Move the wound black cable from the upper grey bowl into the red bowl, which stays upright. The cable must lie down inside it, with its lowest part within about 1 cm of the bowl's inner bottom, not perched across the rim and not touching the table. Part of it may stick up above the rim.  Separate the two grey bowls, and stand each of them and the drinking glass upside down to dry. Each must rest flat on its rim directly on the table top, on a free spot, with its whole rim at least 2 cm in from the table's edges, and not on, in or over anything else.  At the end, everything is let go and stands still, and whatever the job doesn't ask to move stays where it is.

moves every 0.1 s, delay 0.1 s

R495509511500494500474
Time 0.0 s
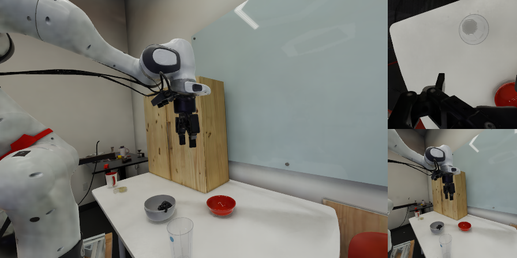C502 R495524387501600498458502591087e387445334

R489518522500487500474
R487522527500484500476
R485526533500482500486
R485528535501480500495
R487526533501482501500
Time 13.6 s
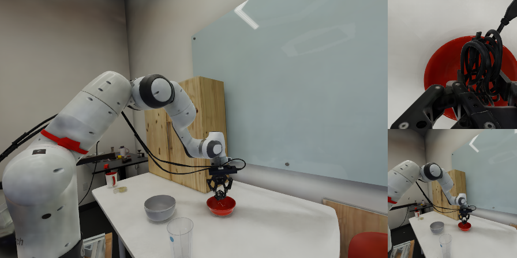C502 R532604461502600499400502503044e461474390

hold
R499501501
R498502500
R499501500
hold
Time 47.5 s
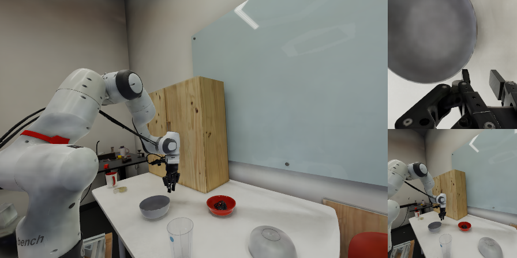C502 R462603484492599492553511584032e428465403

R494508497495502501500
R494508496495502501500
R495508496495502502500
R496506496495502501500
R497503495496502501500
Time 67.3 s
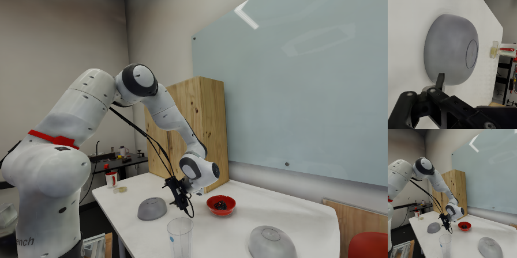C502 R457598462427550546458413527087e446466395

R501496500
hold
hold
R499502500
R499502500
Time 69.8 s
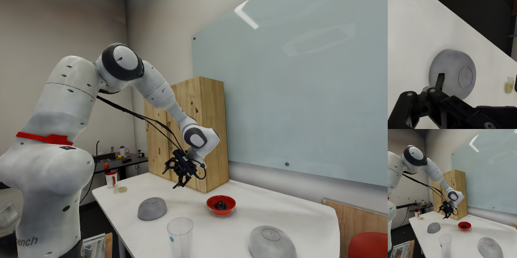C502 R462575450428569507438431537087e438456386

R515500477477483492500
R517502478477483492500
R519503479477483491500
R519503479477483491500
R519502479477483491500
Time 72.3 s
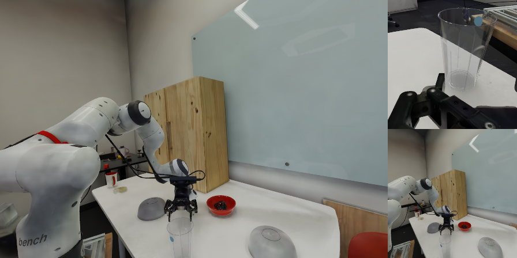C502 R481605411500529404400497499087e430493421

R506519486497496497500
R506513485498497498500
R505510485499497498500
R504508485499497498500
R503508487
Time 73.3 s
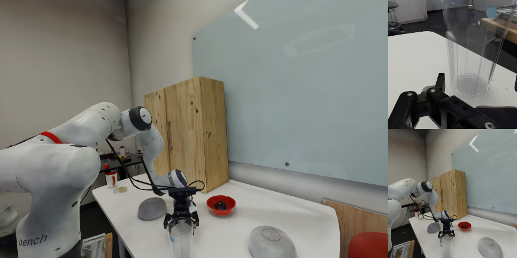C502 R483613402506522403400499494087e430498423

R502504495
R502504497
R502504499
R502503499
R502503499
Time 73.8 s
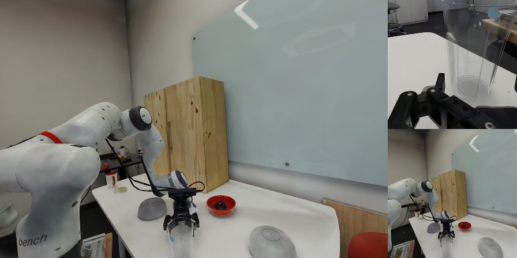C502 R483613400506522403400499493087e430498423

R501503499
R499502500
hold
hold
hold
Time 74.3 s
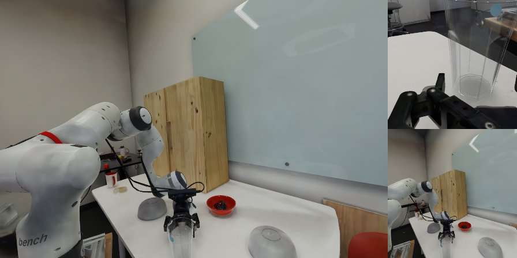C502 R483614400508522403400500492087e430498423

hold
hold
hold
hold
hold
hold
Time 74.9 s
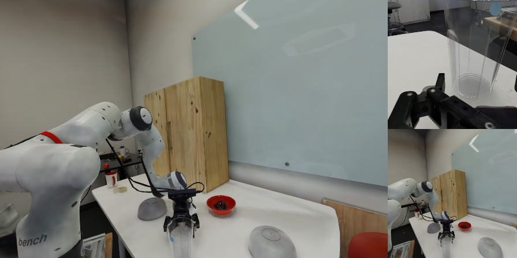C502 R483614400507522403400500492087e430498423

hold
hold
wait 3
R501502487
R502505477
R502505478
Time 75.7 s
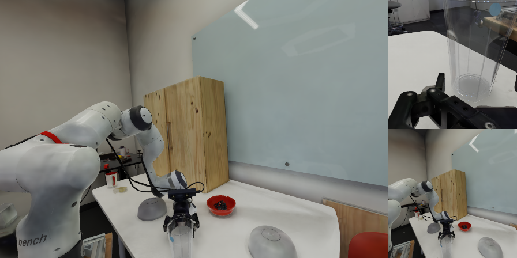C502 R483614399507523403400500492087e430498422

R502505476
R502504478
R502502482
R502502484
R503501486
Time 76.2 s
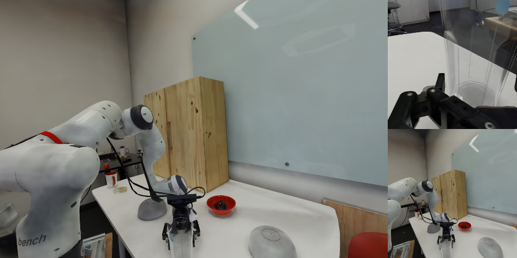C502 R483616391507522403400499493087e432497422

R503501487
R504501488
R504500489
R504500490
R504500490
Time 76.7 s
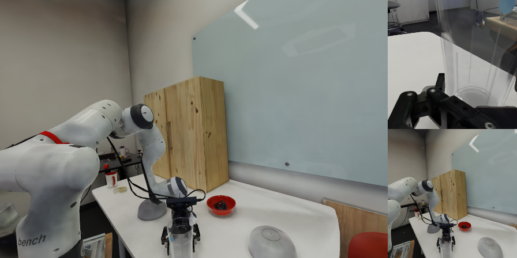C502 R483617387507522403400499492087e432496421

R504500491
R504499493
R504499496
R504498498
R505498499
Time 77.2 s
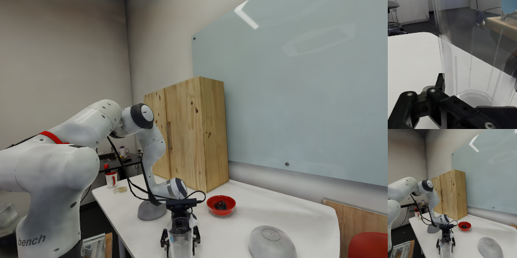C502 R483618384507522403400499492087e433496421

R505498499
R505498499
R504499499
R502499499
R501500500500500500460
R500500500500500500460
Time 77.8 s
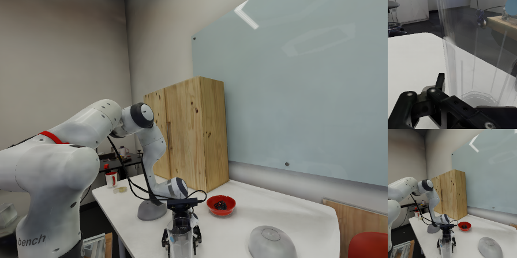C502 R484618384507523403400500493086e433495421

R500500501500500500460
R499500501500500500460
R499500501500500500460
R499500501500500500460
hold
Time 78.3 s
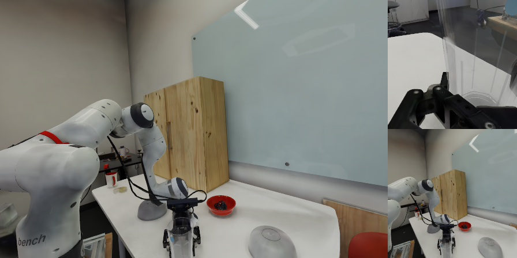C502 R484618384507523403400500493078e433495421

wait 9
R500492499
R500483499
R505465497500499499490
R509448495499497498490
R521447491499493496490
R531453486499490494490
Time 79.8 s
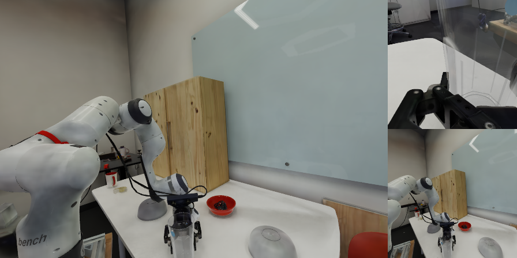C502 R487611384509523403400503491078e431490419

R533464484499490493490
R537473482499489491490
R539478481499488490490
R538480483499488490490
R539480484499487490490
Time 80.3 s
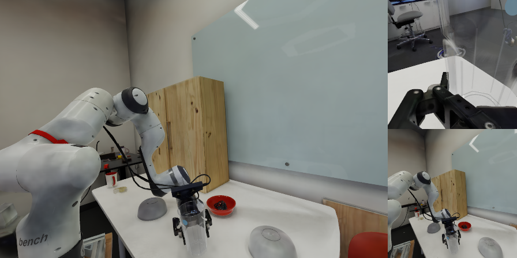C502 R500599379522521405403511480078e430481415

R541479485500487489490
R539479487500487490490
R540478487500487490490
R541477486500487489490
R539479487500487490490
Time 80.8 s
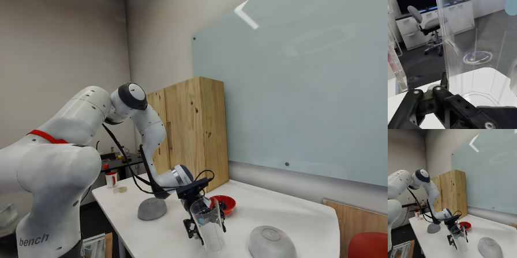C502 R514592373538516409409522466078e430479413

R526485492506493480490
R514491497513499470490
R506494502521503458490
R505495504525505450490
R504496503529507443490
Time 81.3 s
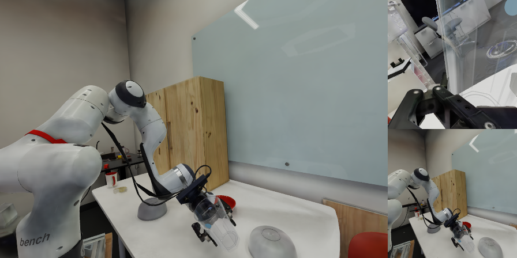C502 R522588370546514412423555469078e429477413

R503498501531509439490
R502499500533510437490
R503500500533510435490
R504500500532510434490
R504500500532511434490
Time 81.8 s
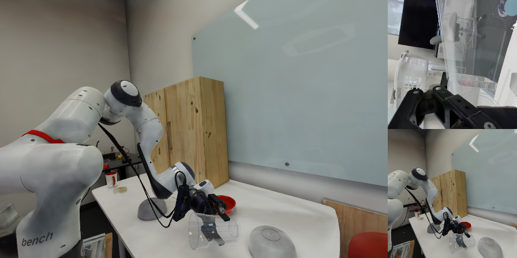C502 R522588370546517413484598510078e423478414

R505500500532511434490
R505500500532511434490
R506499500529510438490
R506499500527509442490
R506499500522507450490
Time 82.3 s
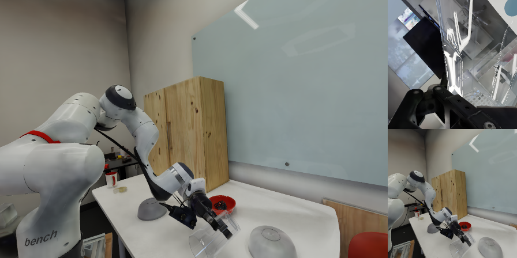C502 R521588370546518413560566545078e416483418

R506499500519506456490
R507509500512504463490
R507519500506502467490
R508528500501501471490
R509535501498501472490
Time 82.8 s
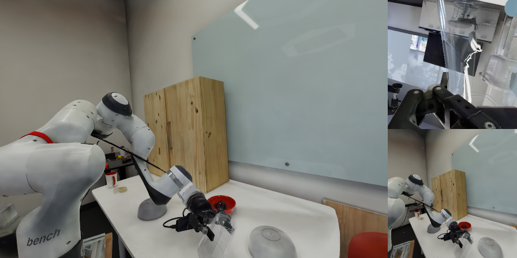C502 R520590370546515413586517548078e410491422

R510533502497500480490
R511529502496500487490
R509523503496500494490
R506520505498501497490
R502517509
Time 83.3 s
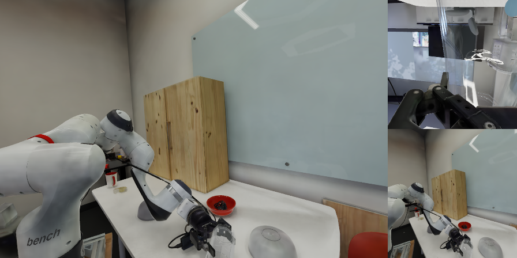C502 R521600370549507413587500549078e408506427

R498515511500502500490
R496517514502502501490
R494519517503502502490
R492520518504502503490e502505501
R491522519504501504490e501504501
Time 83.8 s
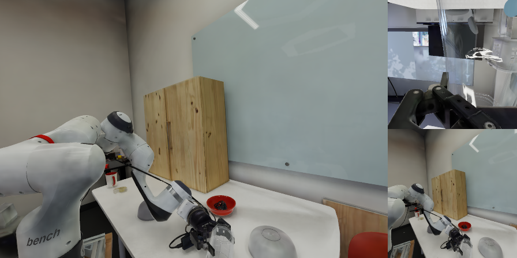C502 R521601373549506413587499549078e408508427

R491522520504501504490
R492521516503501505490
R492520515503501505490
R492519514503501505490
R491519514503501505490
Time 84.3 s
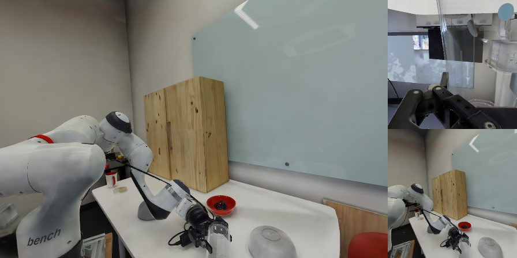C502 R519602377549508413587498549078e406508427

R491518514503502505490
R492517511502502505490
R493515509502502505490
R494515507501502505490
R494514506501502505490
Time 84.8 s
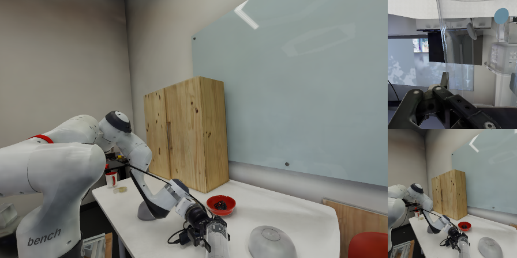C502 R518603379549510414587497549078e406507427

R494514506501502505490
R494514506501502505490
R494514506501502505490
R494514505501502505490
R495514505500501505490
R497508503500501505490
R500501500500501505490
R500502500500501505514
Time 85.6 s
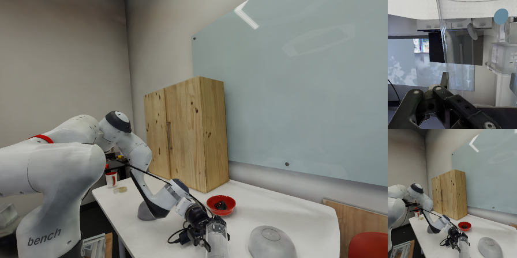C502 R518603379549510413587497549078e406507427

R500502500500501504509
R500502499500501504509
R500502498500501503505
R500502498500501503500
R501502497500501503500
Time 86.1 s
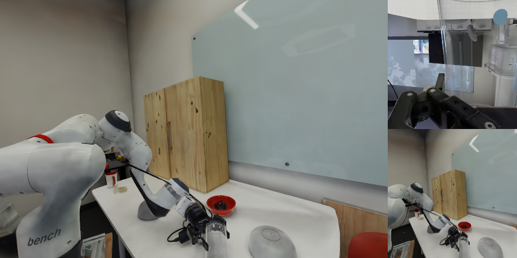C502 R518603380549511413587498549087e406506427

R501502497
R501502497
R501501498
R500501500
hold
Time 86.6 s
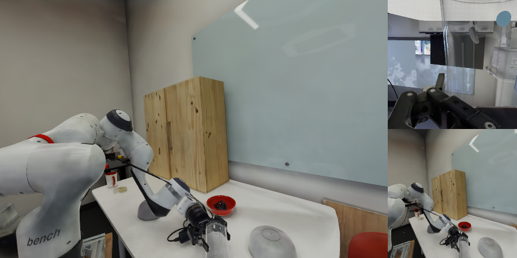C502 R518604379547513413588500548087e407506426

R496495510
R492490517
R487481526
R482473532
R477462538
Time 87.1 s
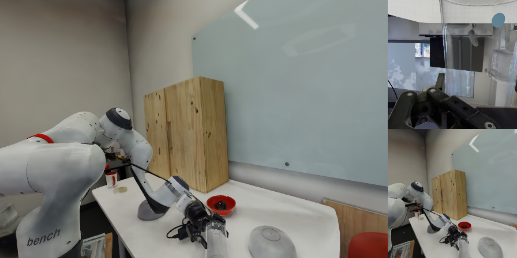C502 R517603383547515413588501548087e406503426

R475453542
R474447544
R473445544
R480459530
R487474516
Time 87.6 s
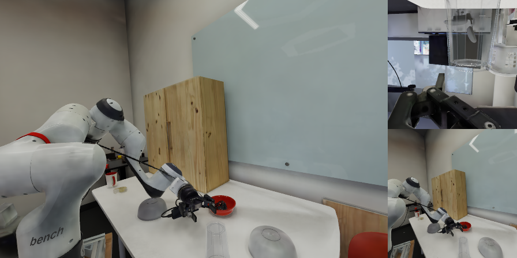C502 R509589399548515414587501549087e400493422

R493486504498501498500
R498492499497501498500
R499494499497501498500
R499496500
R500498502
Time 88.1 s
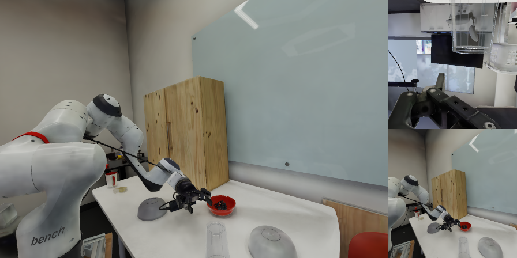C502 R506584401547514413588501547087e399490420

R501499503
R501500503
R501501502
hold
hold
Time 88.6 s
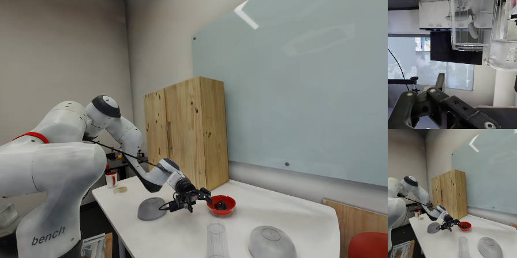C502 R506584401548512413588501548087e397491421

hold
hold
hold
hold
hold
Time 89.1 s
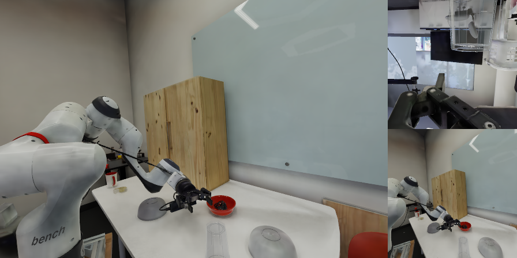C502 R506584401547512413588501548087e397492421

hold
hold
hold
hold
hold
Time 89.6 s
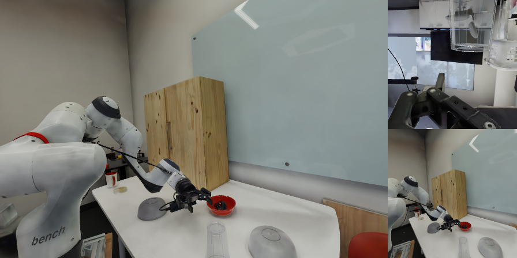C502 R506584401547512413588501548087e397492421

hold
hold
hold
hold
hold
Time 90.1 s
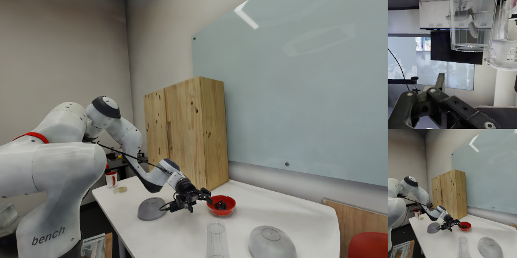C502 R506584401547512413588501548087e397492421

done
